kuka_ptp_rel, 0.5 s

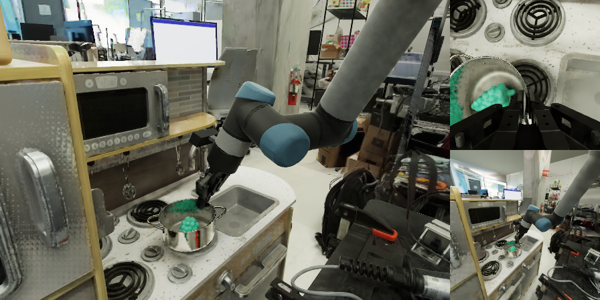R joints -200 -47 111 -168 -71 -31, 655 -16 111, 33 21 -92, 24 -96 -14, 6. Camera 225 394 466, 62 -70 -35, -74 -67 3

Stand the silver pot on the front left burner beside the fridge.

PTP_REL {A1 11.61, A2 1.41, A3 1.13, A4 -8.73, A5 -9.00, A6 26.71}
GRIP(0.3)
